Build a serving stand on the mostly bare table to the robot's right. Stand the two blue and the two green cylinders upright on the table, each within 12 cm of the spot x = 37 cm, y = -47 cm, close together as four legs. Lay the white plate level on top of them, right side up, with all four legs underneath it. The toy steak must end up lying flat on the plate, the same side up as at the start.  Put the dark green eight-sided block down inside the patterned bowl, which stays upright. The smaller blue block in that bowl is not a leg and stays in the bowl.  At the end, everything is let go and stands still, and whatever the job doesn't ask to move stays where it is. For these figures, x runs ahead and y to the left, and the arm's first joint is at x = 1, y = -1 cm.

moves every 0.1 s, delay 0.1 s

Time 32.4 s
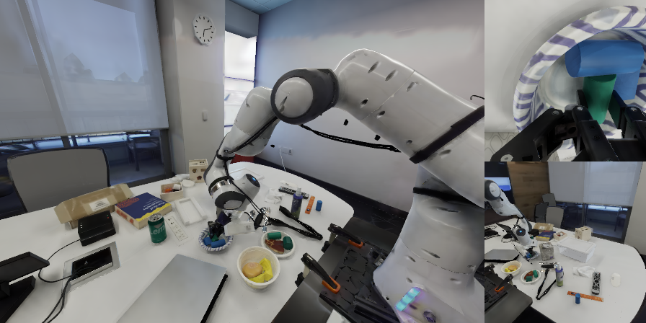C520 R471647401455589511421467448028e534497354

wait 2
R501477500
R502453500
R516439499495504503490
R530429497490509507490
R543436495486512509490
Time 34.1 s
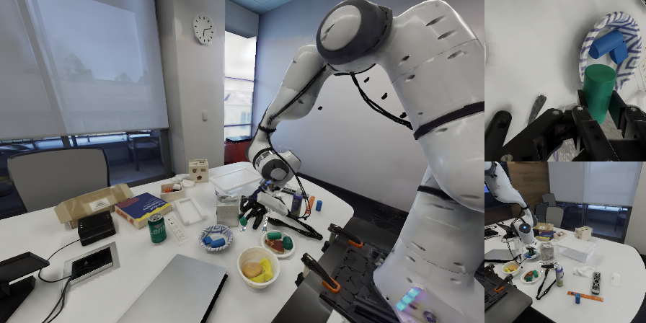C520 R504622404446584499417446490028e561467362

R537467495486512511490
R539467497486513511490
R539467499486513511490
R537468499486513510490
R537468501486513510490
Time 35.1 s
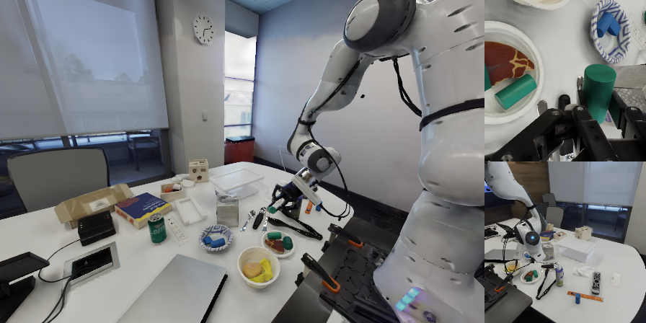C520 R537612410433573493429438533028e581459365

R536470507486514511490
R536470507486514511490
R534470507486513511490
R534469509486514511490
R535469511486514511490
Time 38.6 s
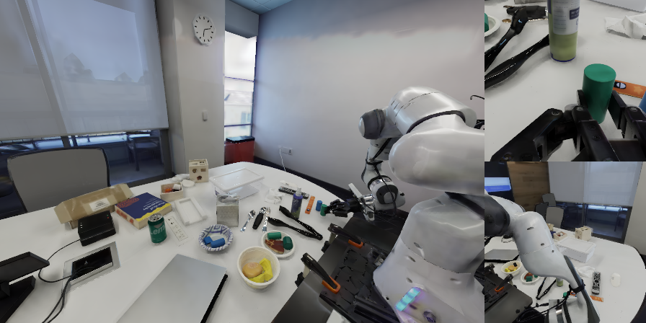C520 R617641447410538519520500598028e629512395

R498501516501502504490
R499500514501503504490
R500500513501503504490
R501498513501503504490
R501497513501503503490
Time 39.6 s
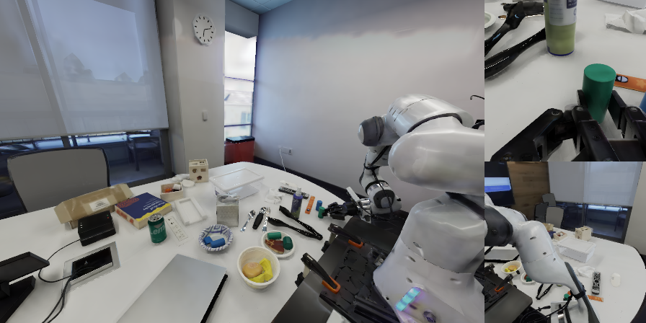C520 R616645449409536519520500598028e631518395

R501503510
R501502510
R501502510
R501502510
R501502510
R501502510
R501501505
R500500500500500500490
R500500500500500500514
R500500500500500500513
R500500500500500500513
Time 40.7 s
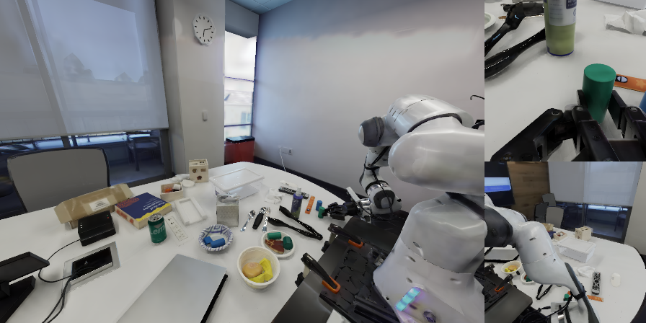C520 R616646449408536519520500598031e631518395

R500498501500500500507
R500495503
R501494505
R500493505
R499493504
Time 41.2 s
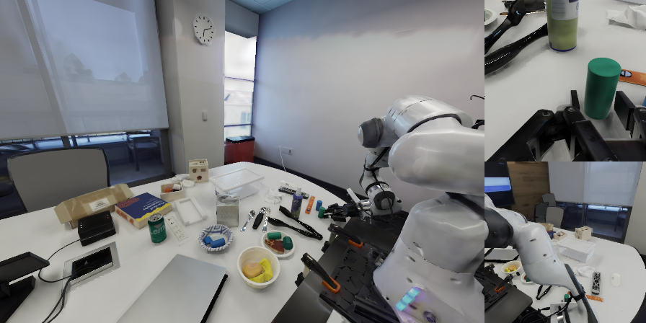C520 R616647448409537518520501598042e630519395

R498494502
R498494501
R500495500
R509475496
R517456492500500499500
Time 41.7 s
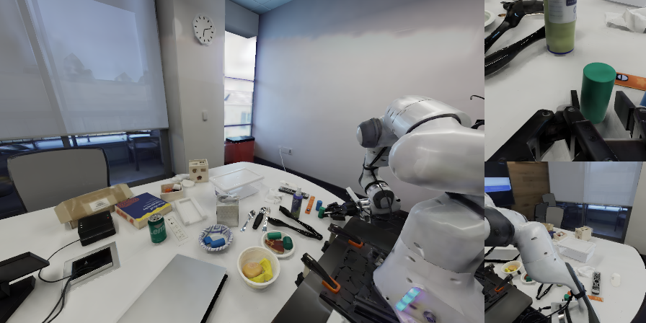C520 R616646449409536518520500598042e629517395

R509440482500498491500
R496430471500495484500
R478427462500492478500
R466429456500491474500
R468449461500492480500
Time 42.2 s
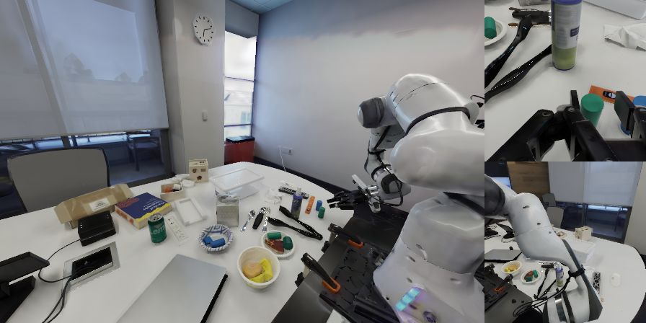C520 R619626446413547516516496599042e623498393

R464455458500492480500
R465460456501492478500
R464468457501493477500
R460470461501493478500
R459473465501493480500
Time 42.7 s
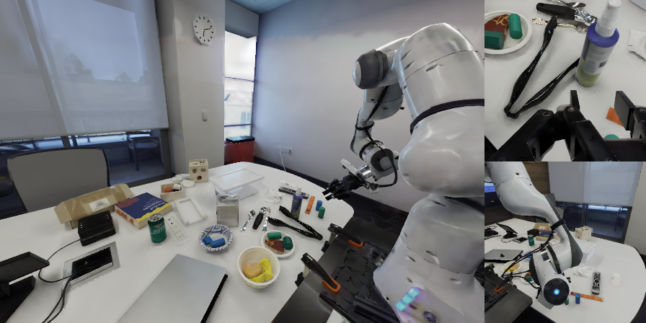C520 R606611436426567510506492600042e604470380

R460479468500494481500
R461484472500494481500
R461488475500494481500
R472491481500496485500
R471494484500496486500
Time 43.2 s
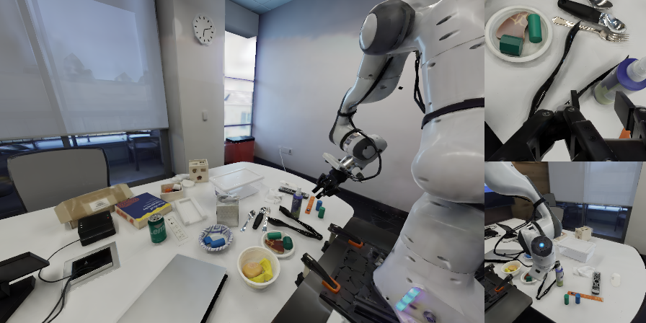C520 R589604428441581505497491600042e594455364

R471497486501496486500
R466499487501495484500
R473499490501496487500
R470499491501496487500
R470500491502496486500
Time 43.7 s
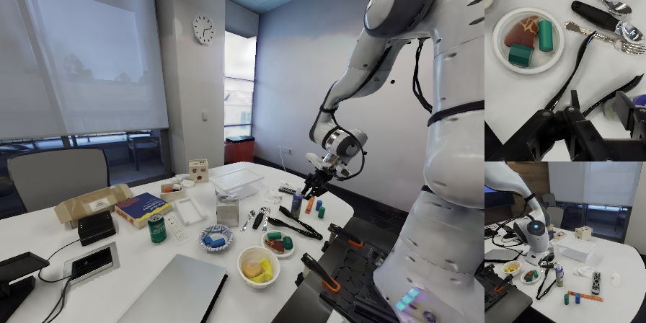C520 R575604423453588502491492599042e588452357

R466501491502496484500
R473500493502496487500
R470500494502496487500
R469500494502496487500
R465500494503495485500
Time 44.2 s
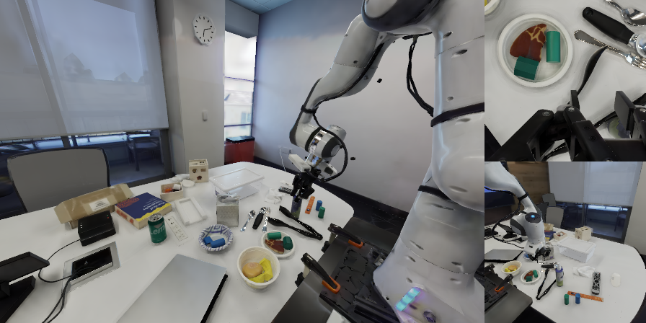C520 R561605420465594500486494599042e582451353

R472500496503496488500
R469502496503496487500
R468504496503496487500
R464506497503496485500
R472506500504496488500
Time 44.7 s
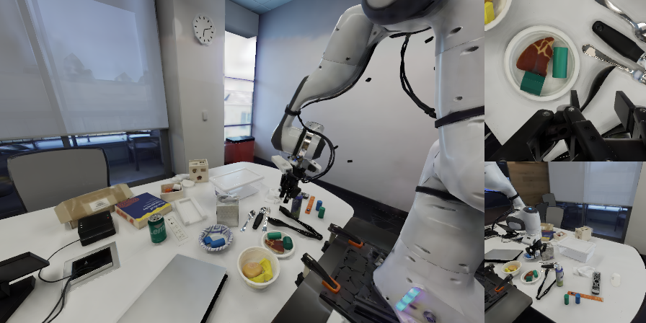C520 R548605416478598499480497598042e576451349

R469508502504496488500
R467510504504496487500
R462511504505496486500
R468511505504496489500
R465513502503496488500
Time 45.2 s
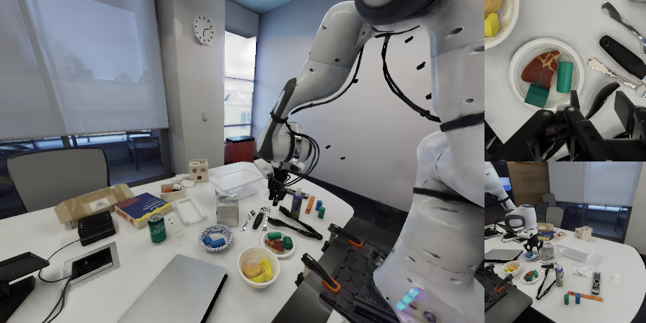C520 R535606412492600500475498597042e567454344

R464515501503496488500
R460515501502495486500
R467513502502496489500
R465515502502496489500
R464516501503495488500
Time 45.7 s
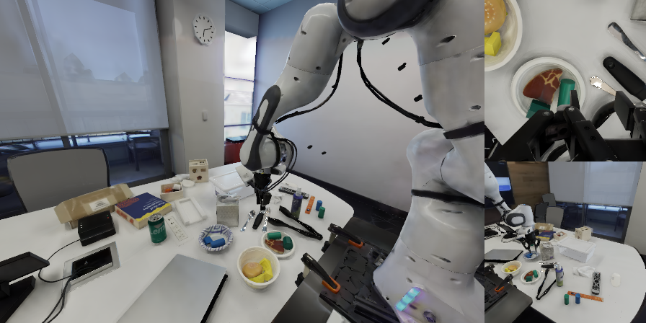C520 R522610408504600501472501596042e555459339

R459517499503495487500
R466515501503495489500
R465518500503495489500
R465520499502495488500
R460521498502495487500
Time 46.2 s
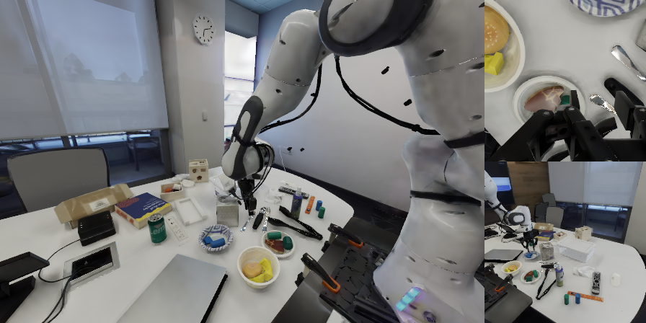C520 R510614404515599501468503595042e545466334

R467517501503496489500
R465519500503495489500
R464521498503495488500
R459523496503495487500
R466519499503495490500
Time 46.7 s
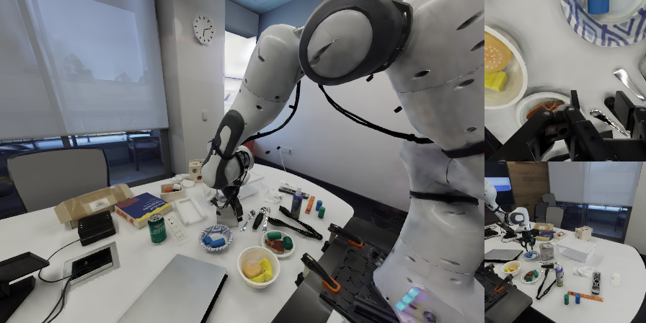C520 R498619400527596502465507593042e536476330

R463522498503495490500
R463523496502495489500
R461523495502495489500
R464522497502495490500
R470524499502496492500
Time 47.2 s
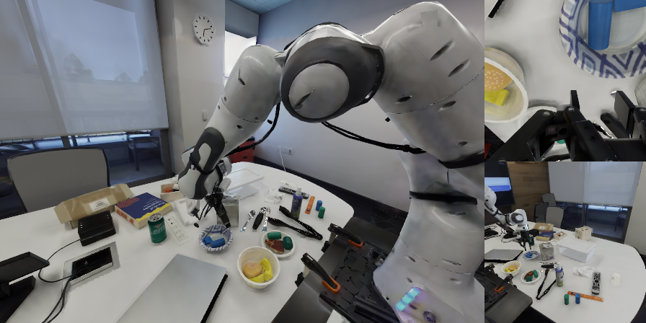C520 R486624395537593504463511592042e529488328

R477525500502496493500
R482525502502497494500
R485523502502497495500
R487520502501497496500
R488517502501497496500
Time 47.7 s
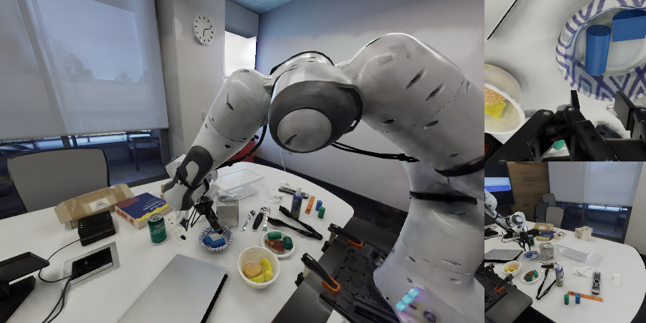C520 R479630393543590507461512591042e525498327

R489515502500498497500
R489515502500498497500
R490515502500498497500
R491514502
R493512503
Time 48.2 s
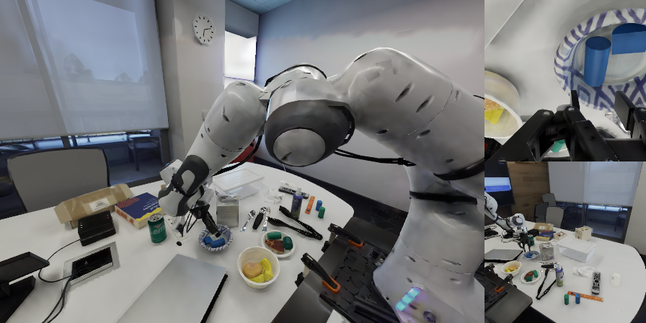C520 R477633393546589508460513591042e524503327

R494510503
R495508503
R496507503
R496506503
R496507503
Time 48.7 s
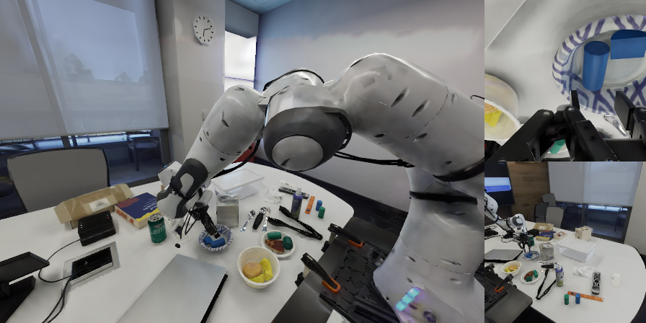C520 R476634393546588508460513591042e523505328

R497506503
R498505502
R499503501
hold
hold
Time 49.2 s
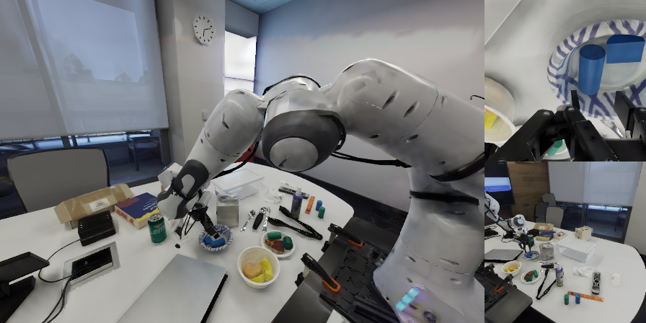C520 R475636394547588508459513590042e523507330

R500499498
hold
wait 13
R501498501
R500498501
hold
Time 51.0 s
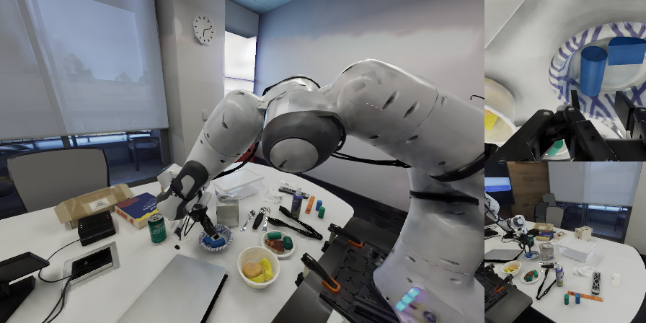C520 R475636393547588508459513590042e523507330

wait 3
R504506500500498501500
R508513501499496501500
R509520502499496501500
R507523502499496502500
R503522502499496502500
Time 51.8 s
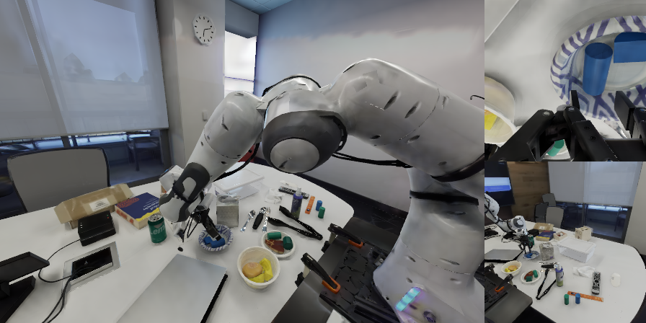C520 R478638393548587509459513590041e523507329

R500522503500496502500
R498522503500496502500
R498521503500497502500
R498521503499497502500
R497521504499497502500
